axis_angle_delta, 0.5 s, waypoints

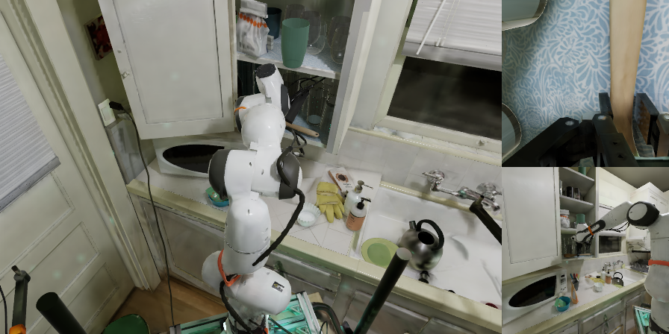R 626 -310 390, 33 -35 -88, -58 66 -48, 25. Camera -440 91 1193, 71 -17 -68, -24 -97 0

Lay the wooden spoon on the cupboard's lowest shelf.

position: 0.0 0.1 0.2; rotation: -0.61 0.44 -0.66 1.1; gripper: 0.0
